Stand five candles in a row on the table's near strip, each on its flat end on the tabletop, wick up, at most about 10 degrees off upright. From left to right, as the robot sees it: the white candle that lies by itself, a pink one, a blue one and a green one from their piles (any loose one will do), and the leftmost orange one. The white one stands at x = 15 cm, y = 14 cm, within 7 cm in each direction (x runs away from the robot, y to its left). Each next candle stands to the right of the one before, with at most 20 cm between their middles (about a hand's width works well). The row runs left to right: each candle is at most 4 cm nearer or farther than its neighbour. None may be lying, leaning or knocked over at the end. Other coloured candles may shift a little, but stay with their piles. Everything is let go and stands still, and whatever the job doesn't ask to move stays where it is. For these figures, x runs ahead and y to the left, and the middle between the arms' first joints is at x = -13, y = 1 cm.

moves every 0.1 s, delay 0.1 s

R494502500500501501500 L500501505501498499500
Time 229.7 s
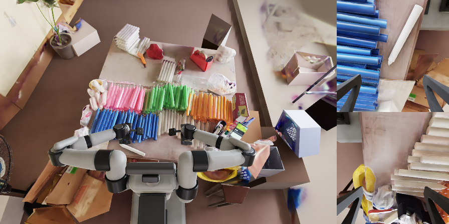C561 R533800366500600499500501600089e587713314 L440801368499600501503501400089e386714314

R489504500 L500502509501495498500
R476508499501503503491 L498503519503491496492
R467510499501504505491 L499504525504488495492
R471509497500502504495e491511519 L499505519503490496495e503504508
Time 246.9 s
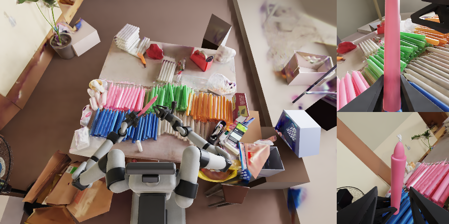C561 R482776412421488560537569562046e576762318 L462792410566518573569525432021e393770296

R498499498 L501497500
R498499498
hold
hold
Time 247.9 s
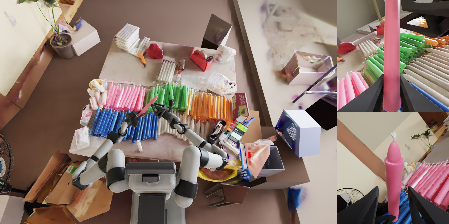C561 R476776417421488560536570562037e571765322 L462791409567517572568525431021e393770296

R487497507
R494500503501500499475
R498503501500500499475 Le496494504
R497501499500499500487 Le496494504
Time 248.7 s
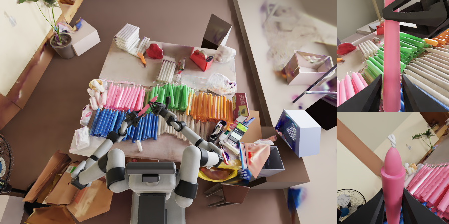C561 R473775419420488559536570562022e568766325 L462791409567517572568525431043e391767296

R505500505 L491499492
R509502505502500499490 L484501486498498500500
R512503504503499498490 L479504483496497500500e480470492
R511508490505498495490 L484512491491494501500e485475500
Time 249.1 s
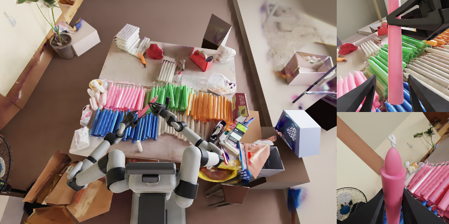C561 R474776419419487557534569564022e569766324 L457789405566517573569524432046e388763295

R509515477508497491490 L489519501488491502500
R506511479506498493490 L494512504491493501500
R502511476505497494490 L497510506492494500500
R502510472508496493490 L496514510489492501500
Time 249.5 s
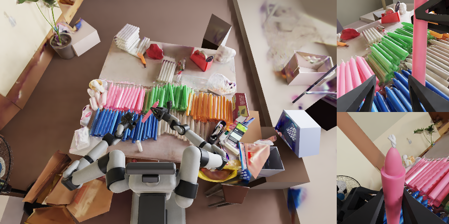C561 R476782412416493553539559570022e573764320 L454794406558528576575517436046e386759296

R502511471508496493490 L497514510489492500500e503500513
R502516470507497493490 L495513511490492501500e503500514
R502513469508496493490 L494514511489491502500
R502512471507496493490 L495513511490491501500
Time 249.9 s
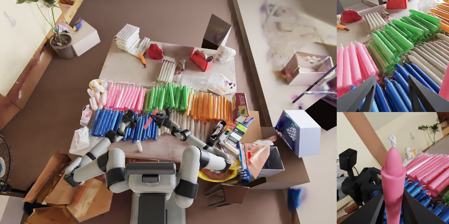C561 R476788399412497547541547579022e577763316 L452800410549540577582509443046e388761300

R503513471507496493490 L497514509490492500500
R502512469508496492490 L496516509489491500500
R501512470507497493490 L497514508489492501500
R502512471507497493490 L500513506489492501500
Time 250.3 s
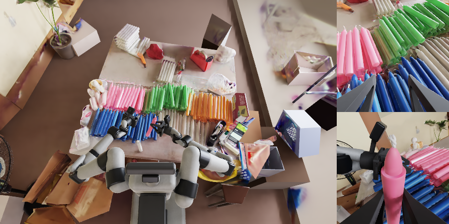C561 R476794388409502542540535585022e580761312 L451805413541550576587503451046e391764304

R502513470508496492490 L500513506488491501500
R501512472507497493490 L502513504490492500500
R499512473508497493490 L503513504489492500494e523523510
R496513471510495491490 L503517503486490501494e531528512
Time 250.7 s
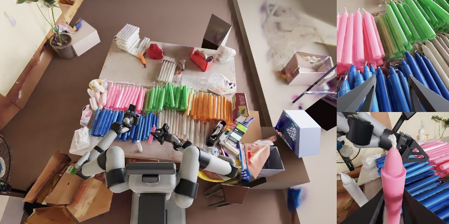C561 R476800377408509537538522590022e582759308 L451810416531562572592498462045e396768309

R497509479507497494490 L503511503490492500500
R497507483506497495490 L504512502491493500500
R496507483508497494490e501496500 L501512503490493501500e542530506
R495508482507497494490 L504512503490492500500
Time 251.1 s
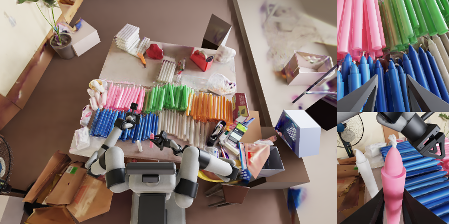C561 R475806367407515533534509594022e583758307 L451814417522572565596494473040e407777313

R498503492504498497490 L508510498493496498500
R501504499503500498490 L504509499494496499500
R501507498503500498490 L498511500493495501500e527511505
R501509497503500498490 L501511500493495500500
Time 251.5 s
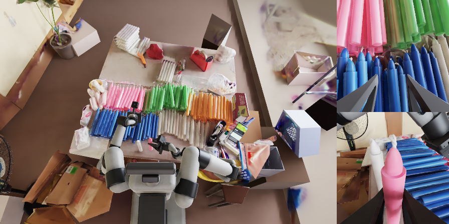C561 R473808362406518530531503595022e583758307 L452817418518578560598492481040e420785315

R500508497502500498490 L505509498494497499500
R499505498502500499490 L500508498495497501500
R499504499 L498507499496497501500
R500505499 L500507498496498501500
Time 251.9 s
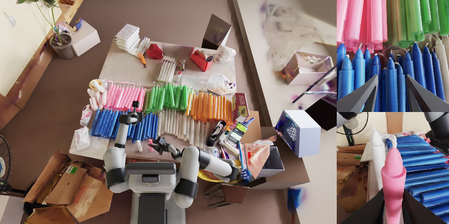C561 R473811362407520530530499595022e582759306 L453819419516581556599490486040e428787317

R500504500 L499507498496498501500e519505502
R500504500 L499506498496498501500e521505502
R501505500 L503506497496498499500
R502505500 L503504497497499499500
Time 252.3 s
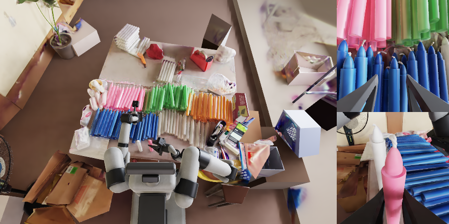C561 R472812361407519530531499595022e582760306 L453821419513584553599491490040e434788319

R502505500 L499504498
R502505499 L498505497
R502505499 L499504497
R502505499 L499503497
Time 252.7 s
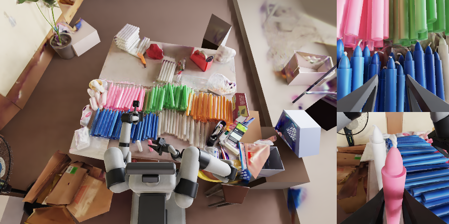C561 R472812361407519530531499595022e582761306 L453821419513584552599490490040e436788319

R502505499 L499503498
R502505499 L499502499
R502505499 L499502499
R503505500
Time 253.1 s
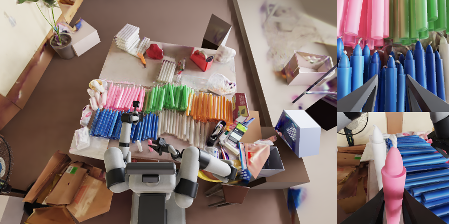C561 R472812361407519530531499595022e582761306 L453821419513585552599490490040e436788319

R503505500
R502503499500500499526 L501508501
R502501499500500499526 L502515502500501500500
R502500500500500499519 L504520504
L506522504e505503495
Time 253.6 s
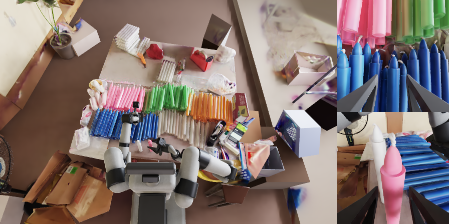C561 R472813361407519530531499595046e582760306 L453827419512585551599491491040e436789319

R506500499 L506519503e509504495
R509499498 L508514501
R516496496 L507512500
R520491495 L505512498
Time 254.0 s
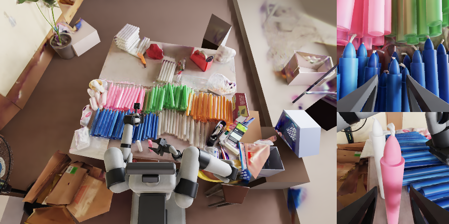C561 R476813360407521530531498595047e583758305 L454832420513585552599491491040e437789318

R525491499 L502508498500501499472
R527489504 L499506499500501499472e506503496
R527486511 L498504499500501500485e507503497
R527485516 L500503498500500500491
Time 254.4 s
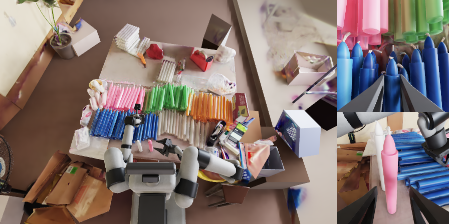C561 R486810360407521529530500595047e587751305 L454834420513584552599491489022e438790317

R519485518501500503500 L501502499500500499491
R512488517499499505500 L501502499500500499491
R503491518497499508500 L501498499
R497492520497499510500 L500493498
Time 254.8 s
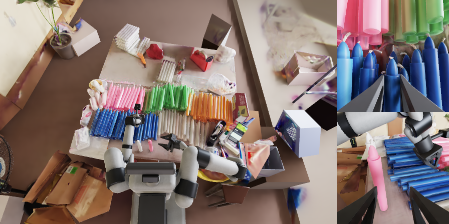C561 R491806367405516527528504596047e588748306 L454834420513584552599491490022e439790317

R492491518497499511500 L499479499500501499490
R493491517497499510500 L499465501502502499490
R496494512498500507500 L501468505504502499490
R496495512499500507500 L503467505505504498490
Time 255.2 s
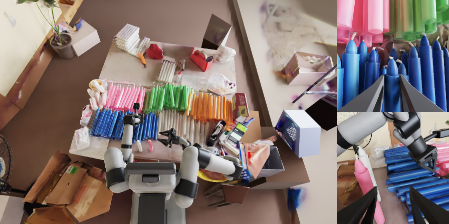C561 R488803373403506525525512596047e585753308 L453825420514584553599491489022e438790317

R495495513498499508500 L505465501505506497490
R496495513498500507500 L504466502506505498490
R495493515497500508500 L510468502509508497490
R495494517496499510500 L517470498512512495490
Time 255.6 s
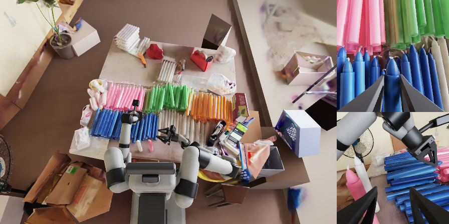C561 R485801377403497523522518596047e582758309 L454814419520579557598489481022e434789316

R494494519496499510500 L519470496514514495490
R493494518496499510500 L522474494514515495490
R492494518495499511500 L522475494514515495490
R493494519495499511500 L522474494514515495490
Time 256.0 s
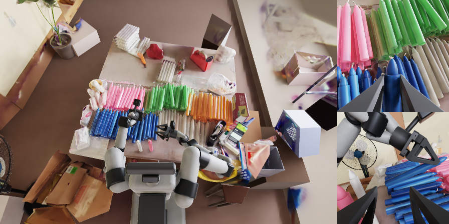C561 R483799384404484521517526595047e577764312 L461803418536565567592489461022e425789311

R493494518496499510500 L523474493514515495490
R493494519496499510500 L523473493514515495490
R493494519496499511500 L523474492513516495490e476490492
R493493519496499511500 L523473492513516495490e476489494
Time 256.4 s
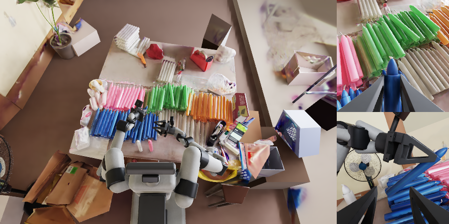C561 R480797390406474520510533594047e572770315 L467794416551551569583492445022e418787307

R493493518495499510500 L521474492513515495490
R494494516496499509500 L520475493512513495490
R497496512498499506500 L516482494509510497490
R498496511498500505500 L513485495507508497490
